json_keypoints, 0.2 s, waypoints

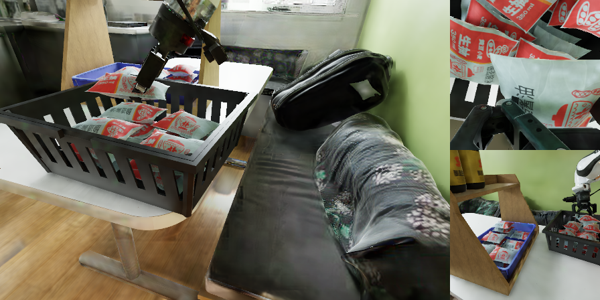R 495 -91 173, -41 38 -83, -68 -74 -1, 71. Camera 248 -528 323, 67 54 -51, 65 -76 4
{"arm": {"points": [543.4, -137.2, 272.5, 525.4, -57.6, 173.4, 463.7, -124.6, 172.8]}}

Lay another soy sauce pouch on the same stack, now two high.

{"arm": {"points": [541.6, -136.4, 285.1, 508.3, -70.7, 187.0, 473.7, -108.3, 186.8]}}
